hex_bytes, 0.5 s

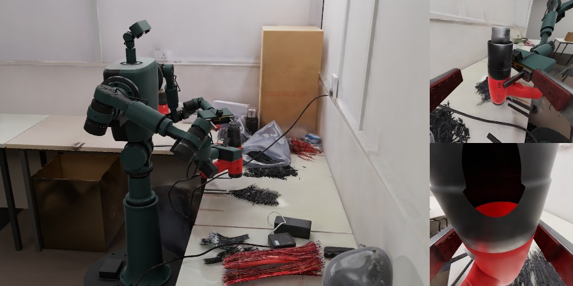R 83 662 1741, 53 18 83, 84 0 -54, 64. L 46 592 1826, 40 18 -90, -91 0 -41, 86. Camera 847, 0 34 94, 100 0 0

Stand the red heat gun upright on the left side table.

800800800800800800BA783C81DB888077F9871000
